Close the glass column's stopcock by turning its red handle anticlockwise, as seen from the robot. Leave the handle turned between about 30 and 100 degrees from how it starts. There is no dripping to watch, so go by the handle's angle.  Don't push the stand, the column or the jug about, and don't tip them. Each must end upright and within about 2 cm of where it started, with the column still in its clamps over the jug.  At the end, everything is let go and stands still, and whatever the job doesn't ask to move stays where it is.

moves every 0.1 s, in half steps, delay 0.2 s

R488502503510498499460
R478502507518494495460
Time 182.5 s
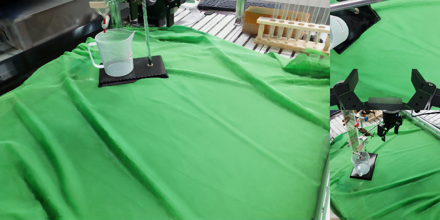C540 R493552387497600498412499548088

R478502507518494495460
R471500510524492494490
R467502512528492494460
R461502514535490492472
R467502510528492494483
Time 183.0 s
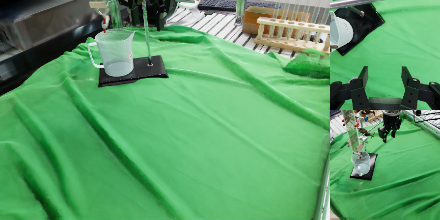C540 R491553388499600506411497546053

R465502512530492494483
R463502512532492494493
R459502513535490492500
R465502512528492494500
R463502512531490492500
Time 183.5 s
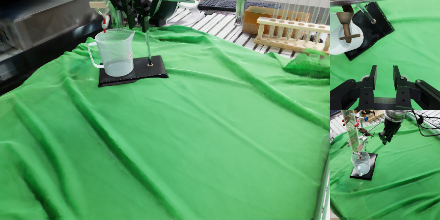C540 R485553390502598522409492541031

R463502514533490492500
R459502515535490492500
R467502514528492494500
R465502514530492494500
R465502516531490492500
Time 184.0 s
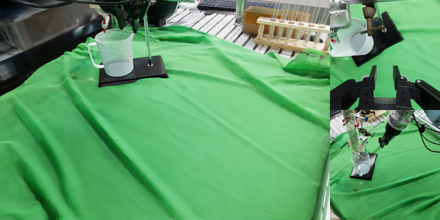C540 R480554392504593538407489535031

R461502518535490492500
R467502514528492494500
R465502516530492494500
R465504518533490492500
R463504520535490492500
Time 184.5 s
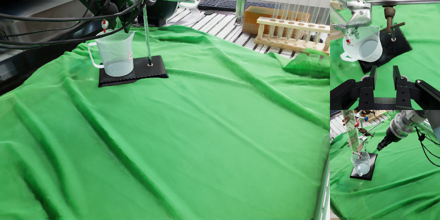C540 R474554394505585552405488529031

R469504516528492494500
R469504520531492492500
R467504522533490492500
R464506524535490492500
R471504520528492494500
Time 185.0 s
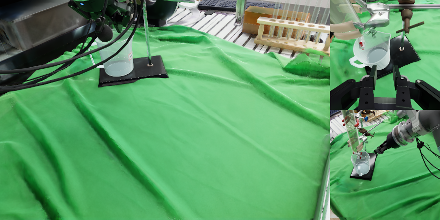C540 R469555397505575565403487522031

R473504522528492494500
R475504522526492494500
R477506523526492494500
R477506523526492494500
R481506519522494495500
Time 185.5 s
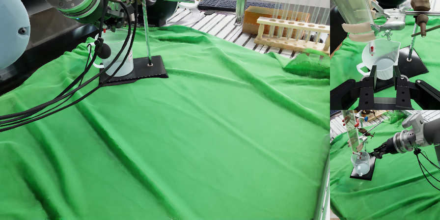C540 R465556400504564577402487516031

R483506519522494495500
R485506519520494495500
R487506519518494495500
R489506517518494497500
R489506515516496497500
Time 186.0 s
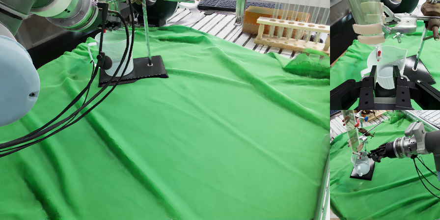C540 R462557404503554584401489511031

R491506515514496497500
R491504513512496497500
R493504512512496497500
R493504512510498499500
R495504510510498499500
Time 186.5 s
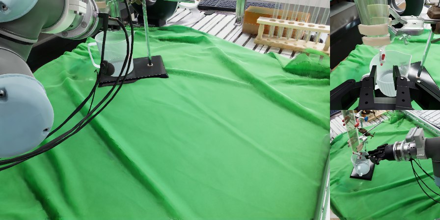C540 R461558406502547588401490507031

R495504510508498499500
R498502508508498499500
R498502508508498499500
R498502508508498499500
R498502508506498498500
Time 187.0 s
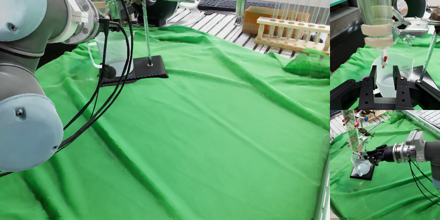C540 R460558408501543590401490506031

R499504508506498498500
R499504508506498498500
R499504508506498498500
R498502508506498498500
R498502508506498500500
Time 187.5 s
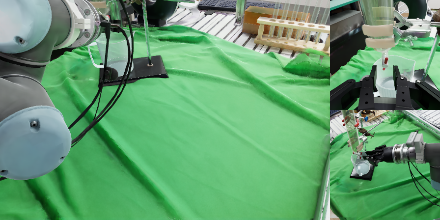C540 R460558409500539592400491504031

R498502506506498500500
R498502504
hold
hold
hold
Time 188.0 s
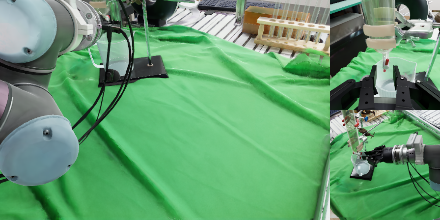C540 R459559410500537593400491503031

hold
hold
hold
hold
R502502504
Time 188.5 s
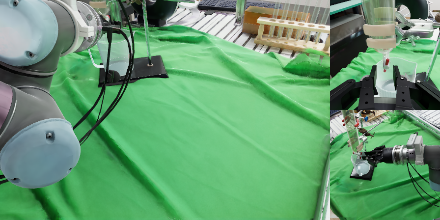C540 R459559410499536593400491503031

R501504508
R501506510
R501504512
R501504512
R501504510
R501504510
R501502508
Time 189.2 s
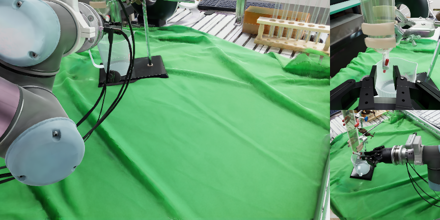C540 R460560411499536593400491503031

R501502508
R501502508
R501502510
R499502510
R499502510
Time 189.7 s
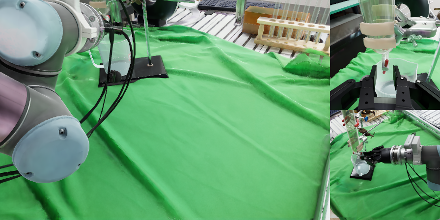C540 R460560412499536593400491503031

R499502508
R499502508
R501502508
R501502508
R501500508
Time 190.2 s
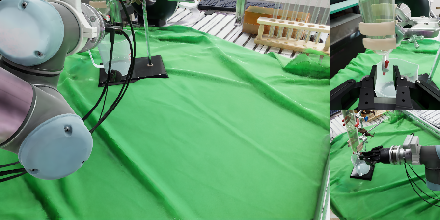C540 R460561414499536593400491503031

R500500506
R500500504
R500500502500500498469
R500500502500500498469
R500498502500500498469
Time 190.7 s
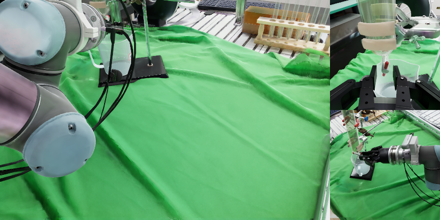C540 R460561414499536593400491503031

hold
R500498500500500500483
R500500500500500500489
R500500500500500500489
R500500500500500500489
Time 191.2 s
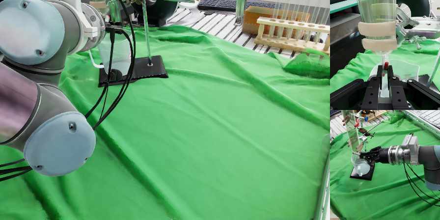C540 R460561415500536593400492503012

R500500500499502484490
R500498500500504468490
R500498500499508452490
R498498498498510442490
R498498498498512438490
R498498498498512434490
R498498498498512434490
R498498498498512434490
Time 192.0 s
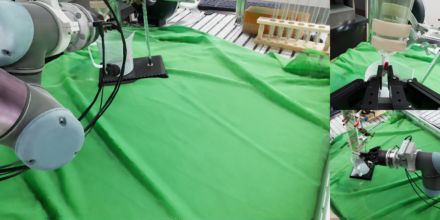C540 R460561415512536593401516507012

R498498498498512434490
R498498498498512432490
R498498498498512432490
R498498496498512432490
R498498496496512432490
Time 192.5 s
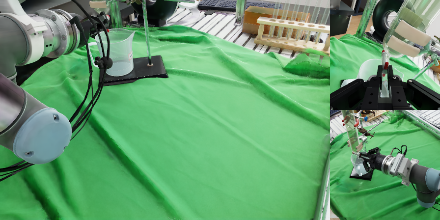C540 R460561415531528591415552512012

R498498498496512434490
R498498498497510450490
R498498498498506466490
R498498498499504480490
R498498498501502490490
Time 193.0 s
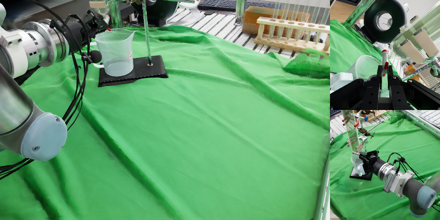C540 R460561415543519588435575515012

hold
hold
hold
R500498500502500500516
R500498500500500500516
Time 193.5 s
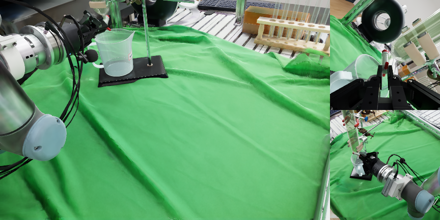C540 R459561415545516588441579516012

R495496490496500500516
R489494479492500501516
R486496469488500501510
R482500463486500501500
R483498459484500501500
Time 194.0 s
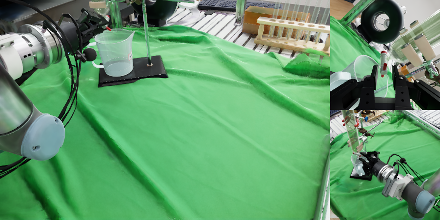C540 R459560414545516588441579516028

R483496459484500501500
R482494461484500501500
R484494463484500501500
R486494467486500501500
R488496469486500501500
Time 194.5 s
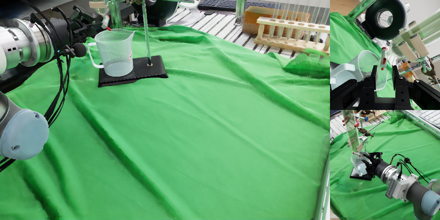C540 R456558408545522586441580510028

R488498471488500501500
R490498473488500501500
R491500477490500501500
R490486467486500503517
R489474457480500503517
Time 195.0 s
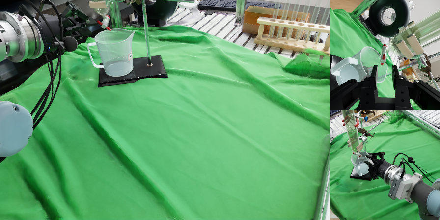C540 R454557404545527585441580506028

R490476463482500503517
R492482471486500501517
R495492482490500501500
R497498490
R498502494
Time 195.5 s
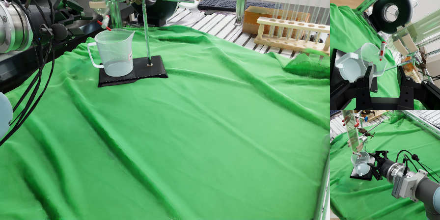C540 R453553399545534583440580500045

R498504496
R500506498
R500504498
hold
hold
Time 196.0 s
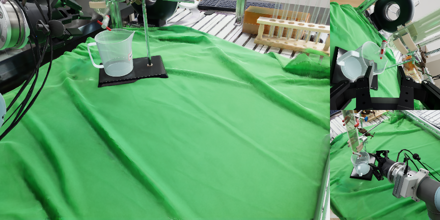C540 R453553398545536582440580498045

hold
hold
hold
hold
hold
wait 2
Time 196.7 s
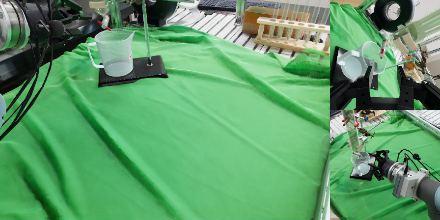C540 R453553398545536582440580498045

hold
hold
hold
hold
hold
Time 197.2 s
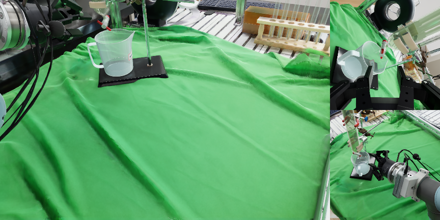C540 R453553398545536582440580498045

done
